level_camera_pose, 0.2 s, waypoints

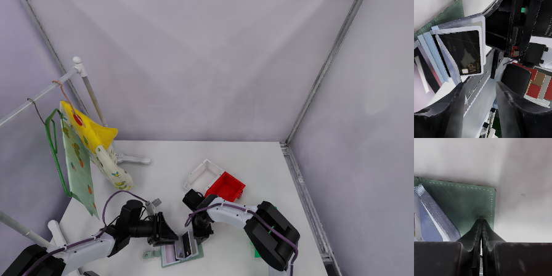R -11 876 239, -21 98 -6, 96 22 20, 0. L -105 808 227, 87 47 16, 46 -89 7, 33. Camera 893, 2 73 68, 100 -3 0
R497719310479598494596522520000 L474702307587547516546411507033

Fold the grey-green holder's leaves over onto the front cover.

R497720310479598494596521520000 L474705306586548516546412511032
